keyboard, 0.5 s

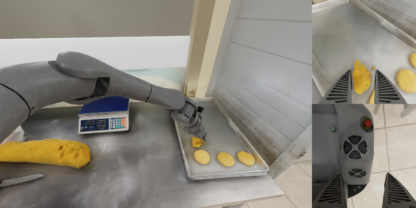R 254 1049 -76, 0 100 -2, 100 0 1, 119. L 240 563 469, 41 84 35, 76 -11 -64, 67. Base. Camera 648, 0 59 81, 100 0 0

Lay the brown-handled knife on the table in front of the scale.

L> r29 z2
